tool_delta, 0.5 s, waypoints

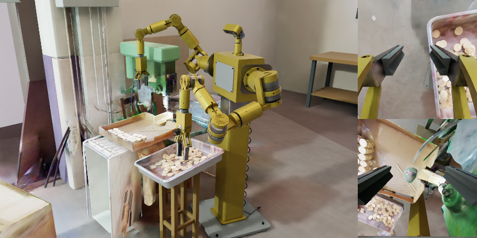R -258 563 2179, 1 100 2, 41 -2 91, 91. L 19 713 1411, -3 99 -14, -49 11 87, 51. Camera 1468, 0 34 94, 100 0 0

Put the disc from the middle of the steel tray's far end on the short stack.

R501502500500500500500 L545644583511560485502
